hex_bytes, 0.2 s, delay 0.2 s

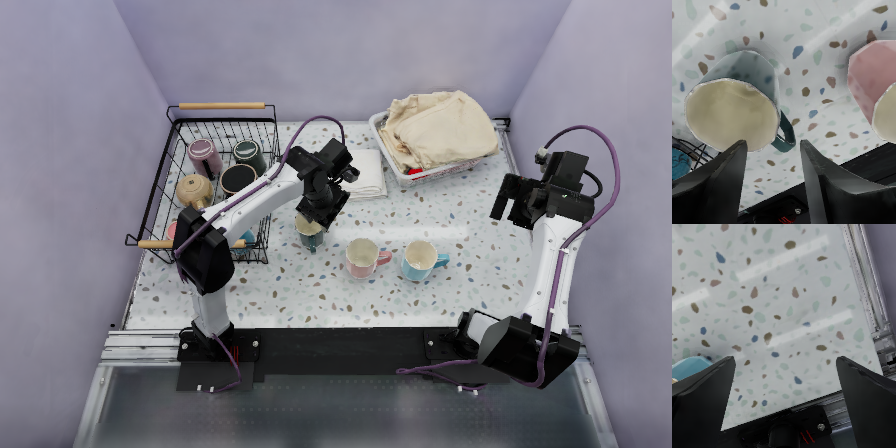R 401 739 420, 20 82 53, 93 0 -36, 85. L -54 810 457, 13 97 20, 81 1 -58, 42. Camera 957, -1 87 49, 100 1 0

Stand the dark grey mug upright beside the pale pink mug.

7E58097FD7FF7EC7F001781E81988E7EA8237FB836
